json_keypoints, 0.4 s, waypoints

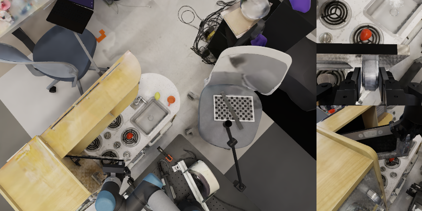R 446 85 371, 30 -31 -90, -73 -69 0, 20. Camera 363 -111 1483, 16 -14 -98, -69 -73 -1
{"arm": {"points": [410.6, 122.3, 479.7, 460.9, 98.6, 371.6, 432.1, 71.5, 371.4]}}

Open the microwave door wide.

{"arm": {"points": [396.4, 156.3, 478.9, 438.3, 123.3, 370.4, 414.5, 105.9, 370.5]}}
